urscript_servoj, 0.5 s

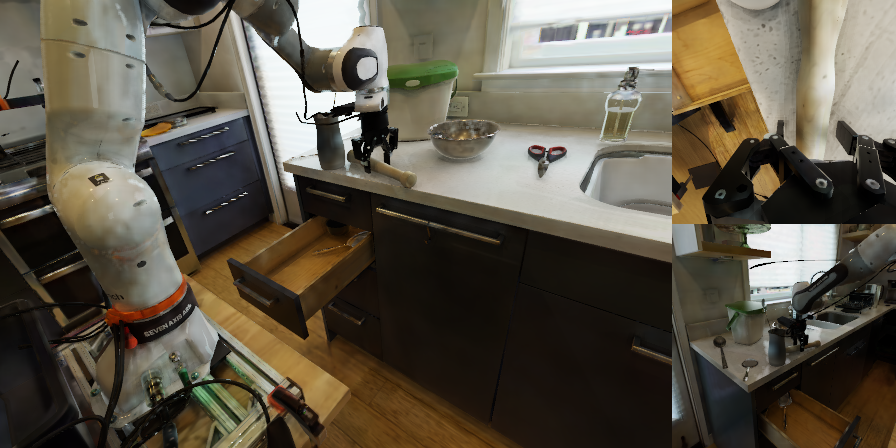R joints -5 21 2 -106 -1 128 106, 636 -32 19, 0 0 -100, 95 -32 0, 65. Camera -89 -562 369, 61 61 -50, 65 -75 -13
servoj([-0.0829, 0.3739, 0.0357, -1.8527, -0.0123, 2.2401, 1.8477])
rq_move(69)

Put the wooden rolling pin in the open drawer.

servoj([-0.0829, 0.3721, 0.0356, -1.8553, -0.0123, 2.2401, 1.8477])
rq_move(186)
